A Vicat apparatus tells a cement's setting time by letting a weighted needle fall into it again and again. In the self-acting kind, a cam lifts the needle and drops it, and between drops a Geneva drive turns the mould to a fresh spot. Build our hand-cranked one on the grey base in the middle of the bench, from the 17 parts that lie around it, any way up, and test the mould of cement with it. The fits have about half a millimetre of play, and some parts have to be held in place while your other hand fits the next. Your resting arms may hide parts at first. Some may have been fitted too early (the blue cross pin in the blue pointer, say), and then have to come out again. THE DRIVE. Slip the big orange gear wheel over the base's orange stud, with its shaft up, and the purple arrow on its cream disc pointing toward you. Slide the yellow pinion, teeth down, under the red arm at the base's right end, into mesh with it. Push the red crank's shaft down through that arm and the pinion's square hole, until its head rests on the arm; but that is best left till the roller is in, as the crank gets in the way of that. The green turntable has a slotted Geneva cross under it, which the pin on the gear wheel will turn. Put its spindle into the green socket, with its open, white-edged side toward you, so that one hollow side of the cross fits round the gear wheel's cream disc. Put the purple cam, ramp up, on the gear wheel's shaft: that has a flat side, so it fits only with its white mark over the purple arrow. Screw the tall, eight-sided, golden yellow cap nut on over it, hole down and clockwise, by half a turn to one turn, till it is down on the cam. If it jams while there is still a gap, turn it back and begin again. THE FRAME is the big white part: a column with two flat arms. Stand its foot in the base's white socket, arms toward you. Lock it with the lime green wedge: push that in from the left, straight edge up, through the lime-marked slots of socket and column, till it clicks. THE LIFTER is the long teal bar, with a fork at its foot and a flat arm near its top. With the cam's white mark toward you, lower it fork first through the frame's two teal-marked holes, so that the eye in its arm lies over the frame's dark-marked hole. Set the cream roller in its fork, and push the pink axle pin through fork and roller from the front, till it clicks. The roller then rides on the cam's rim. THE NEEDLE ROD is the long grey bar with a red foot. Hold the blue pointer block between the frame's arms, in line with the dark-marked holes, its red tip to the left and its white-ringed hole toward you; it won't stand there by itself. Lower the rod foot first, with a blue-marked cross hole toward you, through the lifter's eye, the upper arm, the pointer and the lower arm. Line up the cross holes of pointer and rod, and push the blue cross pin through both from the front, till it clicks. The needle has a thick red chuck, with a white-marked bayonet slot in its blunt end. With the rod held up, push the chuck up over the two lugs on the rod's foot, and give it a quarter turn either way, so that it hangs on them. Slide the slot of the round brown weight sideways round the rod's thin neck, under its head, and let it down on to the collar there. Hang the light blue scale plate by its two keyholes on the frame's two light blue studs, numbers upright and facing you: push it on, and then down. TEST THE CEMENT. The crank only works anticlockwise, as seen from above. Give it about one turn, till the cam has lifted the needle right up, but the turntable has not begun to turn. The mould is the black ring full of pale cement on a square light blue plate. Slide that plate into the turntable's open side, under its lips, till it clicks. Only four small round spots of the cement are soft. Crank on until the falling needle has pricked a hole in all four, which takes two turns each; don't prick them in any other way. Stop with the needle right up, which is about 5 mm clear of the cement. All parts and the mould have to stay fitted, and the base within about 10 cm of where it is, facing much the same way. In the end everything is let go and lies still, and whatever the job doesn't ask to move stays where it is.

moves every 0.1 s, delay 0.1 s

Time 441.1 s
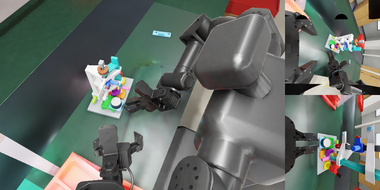C558 R481711368429568519526500597018e572644424 L480674321492572569599499512108e498596196

hold
R498500501
R496500502
R495499501
R494499501
R494499501
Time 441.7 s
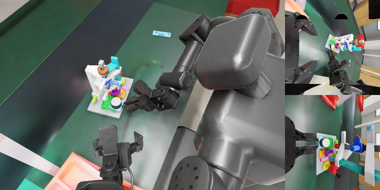C558 R479711369429568519526500597018e571644424 L480674321492572569599499512108e498596196

R495499502
R495499501
R495499501
R495499501
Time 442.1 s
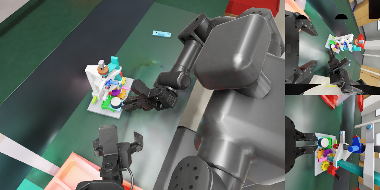C558 R477710369429568519526500597018e570644424 L480674321492572569599499512108e498596196

R494499501500501501500
R493499502
R494498502
R496499502
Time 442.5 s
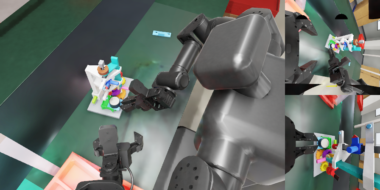C558 R476710370429568519526501596018e569644423 L480674321492572569599499512108e498596196

R498499501
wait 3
R497499501
R495499502
R494499503
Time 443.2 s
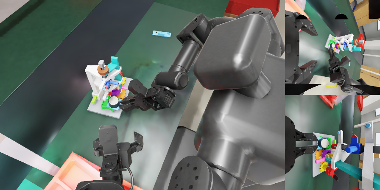C558 R474710370429568519527501596018e569644423 L480674321492572569599499512108e498596196

R495499502
R495500502
R494500502
R494500502
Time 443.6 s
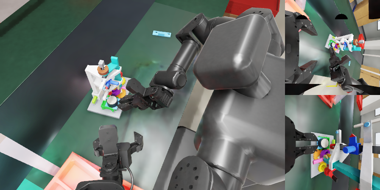C558 R472710371429568519527501596018e568643423 L480674321492572569599499512108e498596196

R495499502
R495500502501500501500
R495500502
R495500503
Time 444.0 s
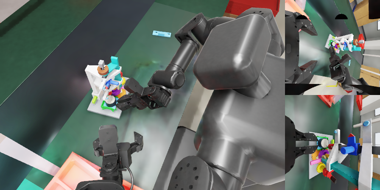C558 R470710371429567520527500596018e567643423 L480674321492572569599499512108e498596196

R495499503
R497499502
hold
hold
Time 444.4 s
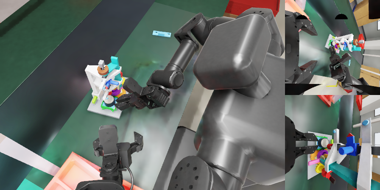C558 R469710372429567519526500596018e567643423 L480674321492572569599499512108e498596196

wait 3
R508501498
R517501495500500499500
R516503494
R524494492
R534484490
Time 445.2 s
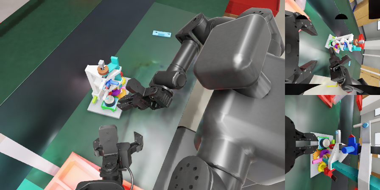C558 R473709371429567520527500596018e568643423 L480674321492572569599499512108e498596196

R526490491
R511500495
R504502499
R504502499
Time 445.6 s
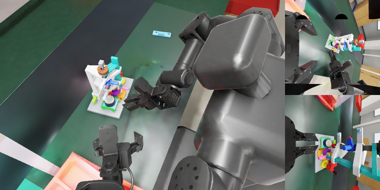C558 R480705369429567520527500596018e571643425 L480674321492572569599499512108e498596196

R504502499
R504502499
R502502499
hold
hold
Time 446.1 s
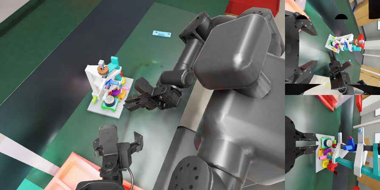C558 R481705368429568520526500596018e573642426 L480674321492572569599499512108e498596196

hold
R513498508499499498514
R526496515499499495514
R532495521499500494511
R520495513499500497500
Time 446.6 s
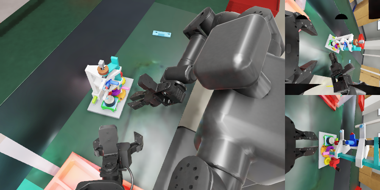C558 R489704373433572518526500597030e578638429 L480674321492572569599499512108e498596196

R520495513499500497500
R526495514499499495500
R531494520499500494500
R520495513499500497500
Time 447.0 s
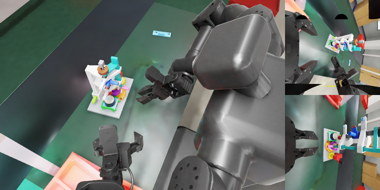C558 R498703378436575517525500597031e586632434 L480674321492572569599499512108e498596196

R520495514500500497500
R527495515499499495500
R531494520499499494500
R520495514500500497500
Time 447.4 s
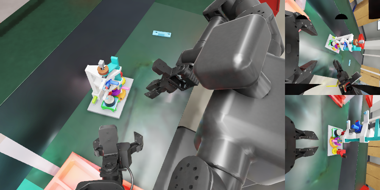C558 R508701384441579515524500597031e597623437 L480674321492572569599499512108e498596196

R518496517500500497500
R523496521498500495500
R525495528499501494500
R516496531500500495500
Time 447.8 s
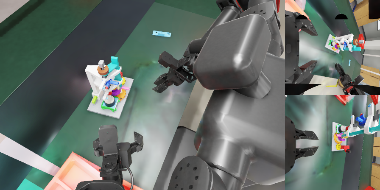C558 R519700392448584513524500597031e609612437 L480674321492572569599499512108e498596196

R510498535500500495500
R507499540500500496500
R505499541500500496500
R504500542500501495500
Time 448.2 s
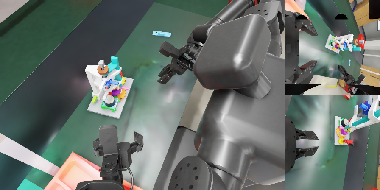C558 R524701406454588510522500598031e618603436 L480674321492572569599499512108e498596196

R501500541500501496500
R500499528
R501499527500501497500
R503501531499499495500
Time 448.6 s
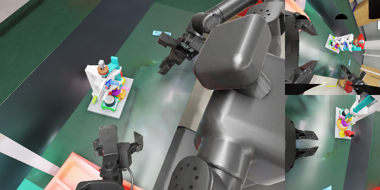C558 R525702417460591509522500597031e621600435 L480674321492572569599499512108e498596196

R501499541499500495500
R500499528
R499499528500501498500
R503501530499499496500
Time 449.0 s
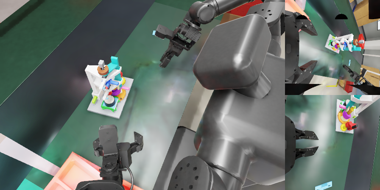C558 R527703429466594507522500598031e620600435 L480674321492572569599499512108e498596196

R502500539500500496500
R499499526
R499500525500500497500
R501501530499499495500
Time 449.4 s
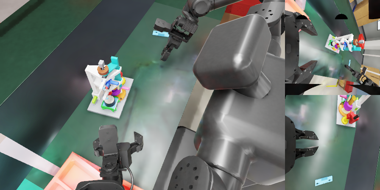C558 R529704441471596507521500598031e618600436 L480674321492572569599499512108e498596196

R500500538499500496500
R499499525
R500500525500500497500
R501501530499499495500
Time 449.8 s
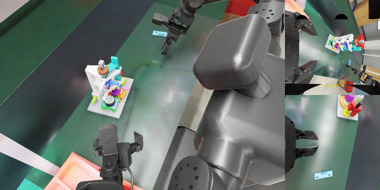C558 R531705453477597505521500598031e614602437 L480674321492572569599499512108e498596196

R500500537499500496500
R498499525
R499499525499500497500
R500500530498499495500
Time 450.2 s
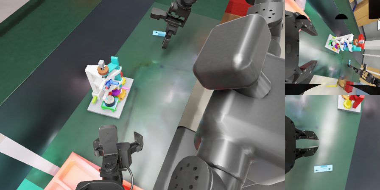C558 R532705465483599503520500598031e608604439 L480674321492572569599499512108e498596196

R498498536499500496500
R497498523
R497498523500501497500e482510502
R498499530499500495500e474513502
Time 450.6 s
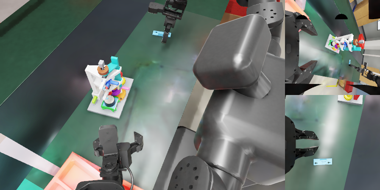C558 R532705477488599503520499598031e602606440 L480674321492572569599499512108e498596196

R496500533498500495500
R497500521499500497500
R496499521499500498500
R498500525499500497500
